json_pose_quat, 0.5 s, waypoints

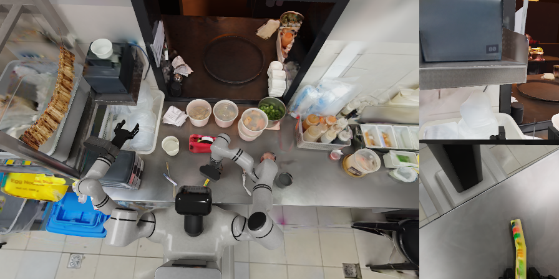R 270 -58 13, -18 11 -98, 48 87 1, 26. L 429 323 264, 94 -26 -23, -26 -97 2, 62. Camera -35 -42 1185, 40 0 -92, 3 -100 2
{"right": {"position": [0.270, -0.058, 0.013], "rotation": [0.099, -0.248, -0.963, -0.030], "gripper": 0.026}, "left": {"position": [0.429, 0.323, 0.264], "rotation": [0.089, 0.778, -0.097, 0.614], "gripper": 0.062}}

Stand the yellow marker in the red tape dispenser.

{"right": {"position": [0.268, -0.058, 0.011], "rotation": [0.104, -0.245, -0.964, -0.027], "gripper": 0.015}}
